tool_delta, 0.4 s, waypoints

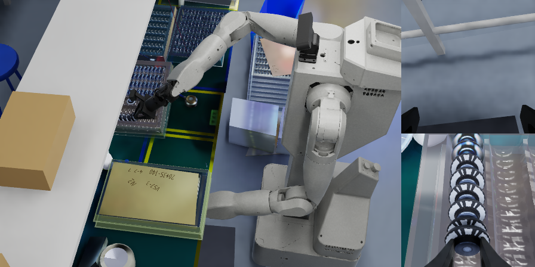R -271 1749 1533, -70 72 6, 8 -1 100, 23. L -166 2147 1261, -79 61 8, 20 14 97, 89. Base. Camera 1830, 0 77 63, 100 0 0

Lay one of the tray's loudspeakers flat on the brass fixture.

R528506446506493494494 L500500500 B500500500
